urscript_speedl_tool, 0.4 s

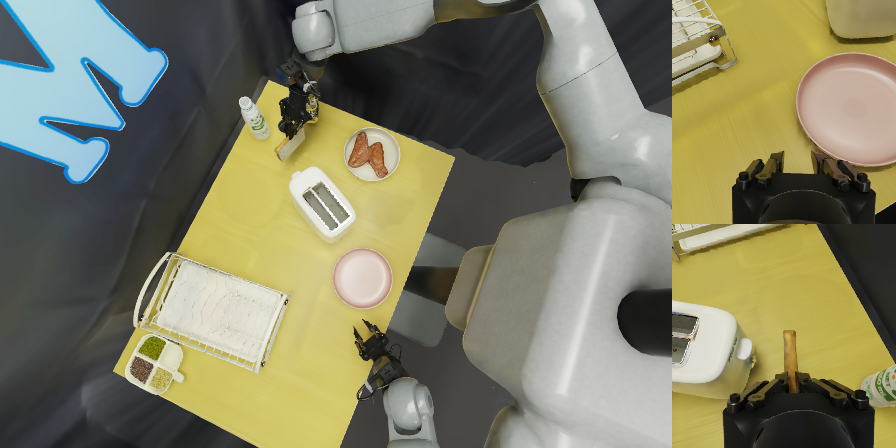R -144 749 379, -32 88 -34, -76 -2 65, 11. L 74 873 -193, -33 86 39, 78 1 62, 35. Camera 953, 0 99 15, 100 0 0

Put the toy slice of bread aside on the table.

speedl(in_tool([-0.031, 0.021, 0.036, -0.10, -0.01, 0.19]), a=5) # right
rq_move(226) # right
speedl(in_tool([0.000, 0.000, 0.000, 0.00, 0.00, 0.00]), a=5) # left
rq_move(152) # left
